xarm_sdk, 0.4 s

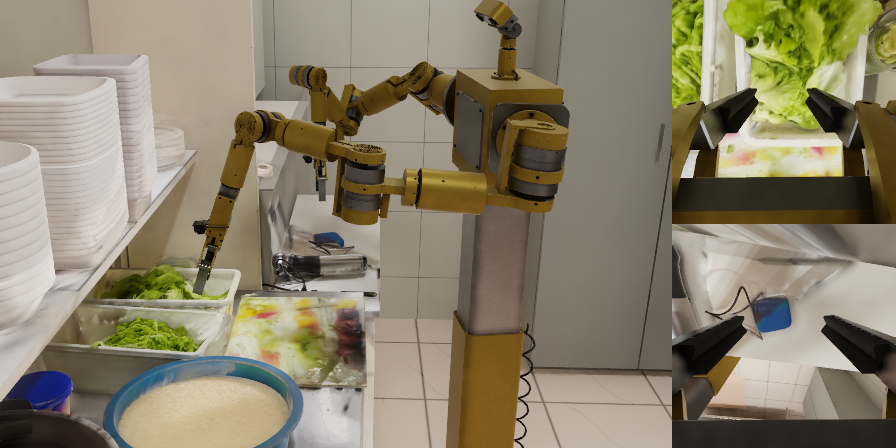R 364 -462 89, -1 1 -100, 0 -100 -1, 91. L 691 254 133, 32 -4 -95, -12 -99 0, 63. Camera 556 1836 842, -10 -93 -34, -99 10 0
right.set_servo_cartesian([364.4, -462.3, 88.8, -179.5, 0.8, -0.2])
right.set_gripper_position(850)
left.set_servo_cartesian([691.1, 253.5, 132.6, 179.7, -18.6, -7.0])
left.set_gripper_position(593)

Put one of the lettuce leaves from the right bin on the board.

right.set_servo_cartesian([364.5, -462.3, 88.9, -179.5, 0.8, -0.3])
left.set_servo_cartesian([696.0, 254.3, 106.2, 179.9, -18.5, -8.7])
left.set_gripper_position(601)
